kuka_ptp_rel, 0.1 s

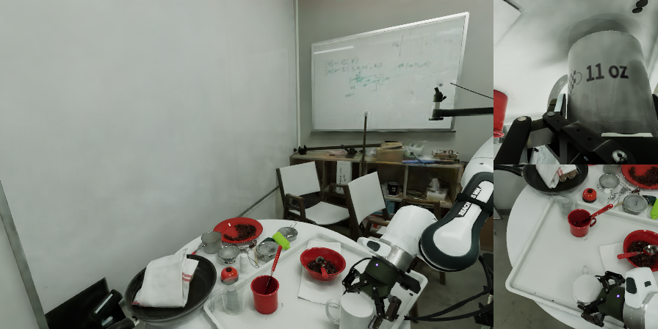R joints -80 78 39 -130 -53 177 -68, 471 -13 81, 35 59 -73, -86 51 1, 82. Camera 396 561 647, 55 -80 -24, -83 -55 -6

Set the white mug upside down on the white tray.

PTP_REL {A1 0.13, A2 0.48, A3 -0.19, A4 0.44, A5 -0.06, A6 0.04, A7 -0.19}
GRIP(41.5)
